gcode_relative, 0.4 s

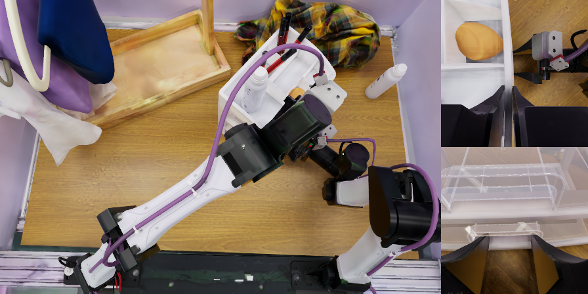R 390 -204 26, 67 74 -13, 74 -67 1, 51. L 351 -168 225, 57 -52 -63, -68 -74 -1, 9. Camera 146 -4 826, 24 0 -97, 2 -100 1

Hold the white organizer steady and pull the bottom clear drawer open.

T1 G91 G1 X-22.1 Y-15.0 Z2.2 A0.2 B-0.1 C2.9 S77.9
T2 G91 G1 X1.7 Y0.7 Z0.2 A0.0 B0.0 C0.0 S0.0
